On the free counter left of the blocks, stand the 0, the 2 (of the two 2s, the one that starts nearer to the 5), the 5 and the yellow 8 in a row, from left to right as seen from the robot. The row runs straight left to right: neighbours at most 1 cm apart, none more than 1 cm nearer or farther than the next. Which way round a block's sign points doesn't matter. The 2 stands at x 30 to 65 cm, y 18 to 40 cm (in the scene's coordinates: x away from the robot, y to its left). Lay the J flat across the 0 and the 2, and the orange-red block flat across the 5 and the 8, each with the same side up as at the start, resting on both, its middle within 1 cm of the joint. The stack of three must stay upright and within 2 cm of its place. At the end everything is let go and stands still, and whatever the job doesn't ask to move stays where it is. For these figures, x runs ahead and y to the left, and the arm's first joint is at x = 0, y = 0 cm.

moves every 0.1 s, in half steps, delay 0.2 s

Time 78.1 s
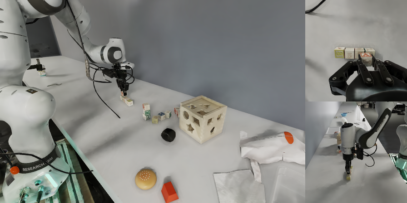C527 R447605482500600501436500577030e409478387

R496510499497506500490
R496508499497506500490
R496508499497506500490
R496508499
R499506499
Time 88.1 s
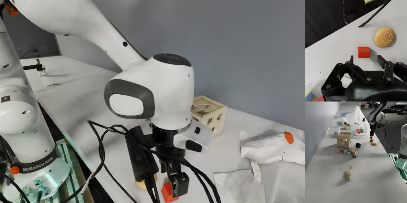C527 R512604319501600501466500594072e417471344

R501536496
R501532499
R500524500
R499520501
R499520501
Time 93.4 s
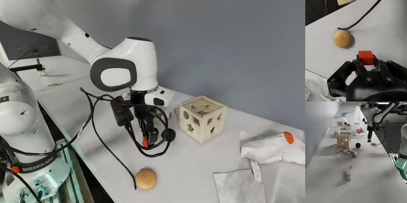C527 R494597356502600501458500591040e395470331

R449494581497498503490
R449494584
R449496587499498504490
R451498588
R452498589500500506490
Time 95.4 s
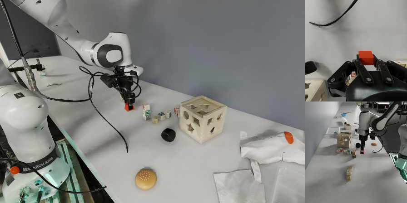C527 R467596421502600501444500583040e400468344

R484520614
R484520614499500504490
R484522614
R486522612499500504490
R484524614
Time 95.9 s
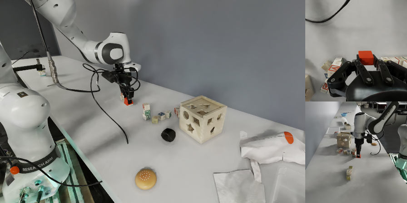C527 R463596439502600500441501581040e404469355

R484526614497500503490
R483526610
R484528600497502503490
R486526585496502504490
R488530568497502506490
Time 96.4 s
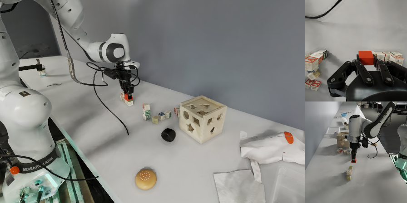C527 R460598456502600501438501579040e408471367

R489530556497504506490
R489530544497504506490
R490528537496504504490
R490524531496504504490
R491526524499506504490
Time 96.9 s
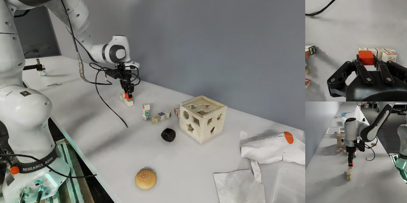C527 R458601466502600501437501578040e410473375

R489528517499506504490
R489530512499506504490
R489530512499506504490
R489526512499506504490
R491520513500506503490
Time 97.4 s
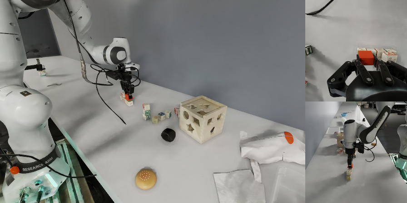C527 R458604467502600500437501578040e411475378

R491516513500506503490
R491514513500506503490
R491514513
R493512513
R496510510
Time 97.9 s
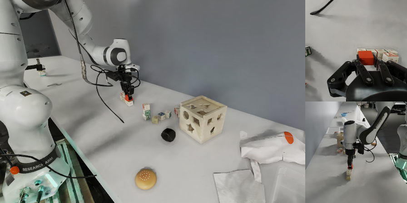C527 R458605467501600499438501578040e411475379

R500506508
R500506503
R500506500
R500504497
R500504497
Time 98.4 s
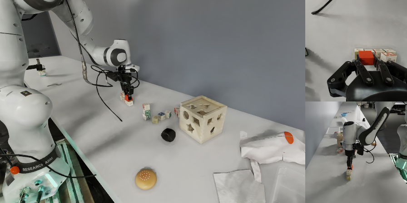C527 R457606469500600500439500579040e412476380

R500504497
R500504497500498500524
R500504497500498500524
R500502497500498500524
R500500497500498500516
R500472500500500500507
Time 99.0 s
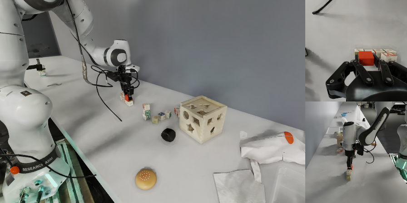C527 R457607469500600499439501579052e412476381

R501446501
R501422499
R497404492
R494392486499500501516
R494388483499500501516
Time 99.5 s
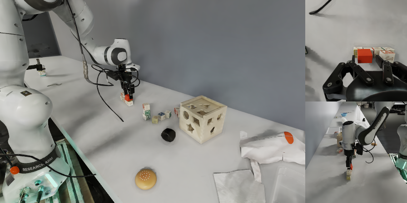C527 R458602471501600500439500579063e411475379

R494388480497500500521
R492392479497500500511
R492400479496500502508
R495406479
R495432479
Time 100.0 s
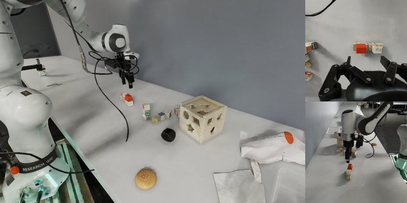C527 R457587471500600501439499579086e408472373

R496456480
R496476480
R496486480
R496486480
R496486480
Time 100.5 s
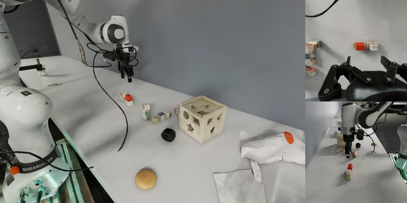C527 R457578471500600502439499579087e407471369

R498486485
R500486489
R503490491
R503496494
R504500496
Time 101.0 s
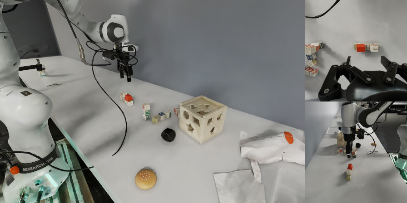C527 R456577469499600500439499579087e407471368

R504504498
R504506498
R501506499
R501506499
R500506500
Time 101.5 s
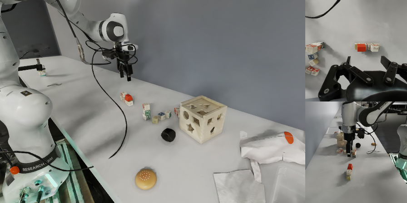C527 R457576469500600499439500579087e406471367

R500506500
R500504500
hold
hold
hold
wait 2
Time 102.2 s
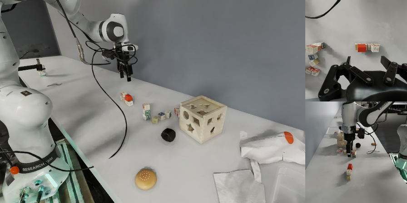C527 R457576468500600499439500579087e406471367

hold
hold
hold
hold
hold
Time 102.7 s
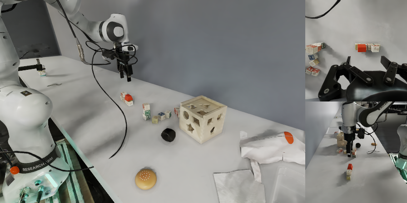C527 R457577468500600499439501579087e406471368

hold
hold
hold
hold
hold
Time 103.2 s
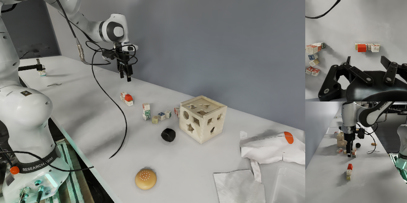C527 R457577468500600499439501579087e406471368

done
